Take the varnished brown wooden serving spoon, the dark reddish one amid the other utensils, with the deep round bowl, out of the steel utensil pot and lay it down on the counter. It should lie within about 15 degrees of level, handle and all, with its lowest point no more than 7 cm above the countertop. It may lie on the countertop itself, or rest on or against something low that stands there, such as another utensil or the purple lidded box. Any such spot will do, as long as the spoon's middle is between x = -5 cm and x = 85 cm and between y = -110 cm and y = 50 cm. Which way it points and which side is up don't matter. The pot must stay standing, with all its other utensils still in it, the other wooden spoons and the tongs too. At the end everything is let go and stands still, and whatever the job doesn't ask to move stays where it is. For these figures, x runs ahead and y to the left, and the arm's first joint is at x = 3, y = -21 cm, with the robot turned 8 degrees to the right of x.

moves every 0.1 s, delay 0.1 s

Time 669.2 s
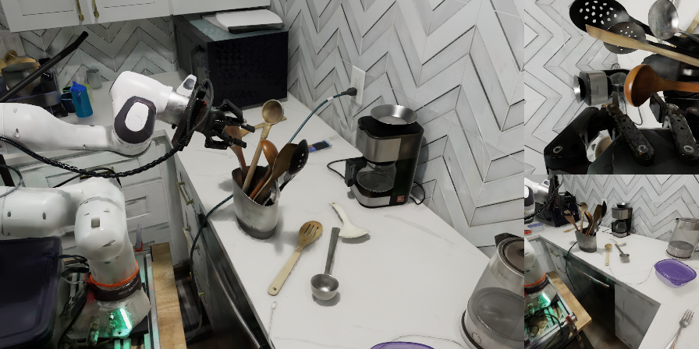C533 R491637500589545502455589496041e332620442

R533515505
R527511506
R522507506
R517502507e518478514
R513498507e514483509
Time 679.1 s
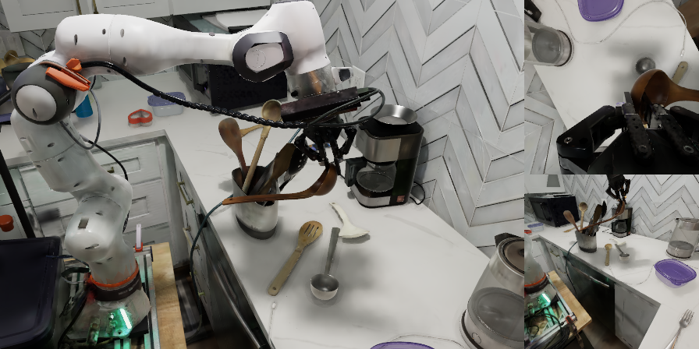C533 R538629443524595479404526508012e401580454

R562562485505471524490
R561564486505470521490
R558567487502469515490
R555569487500468510490
R549571489499470507490
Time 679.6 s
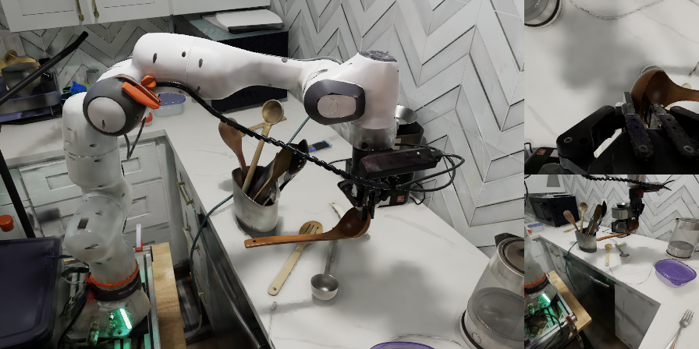C533 R556654437503600491404500471012e433585452

R547572490499472504490
R541569493499480501490
R537567494499488500490
R531560496499494499490
R526554497499497499490
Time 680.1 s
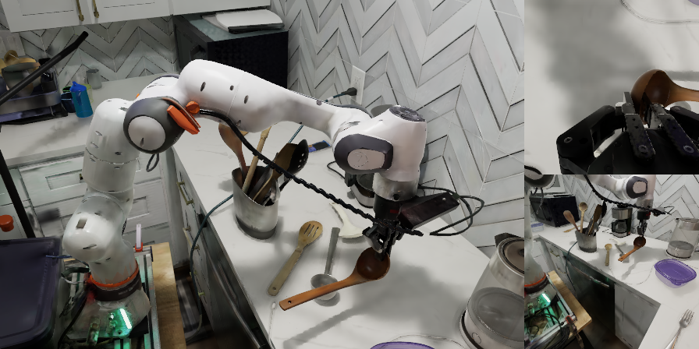C533 R567681434500600491416495445012e449594451

R521546498
R517540499
R514532499
R511526500
R509518500
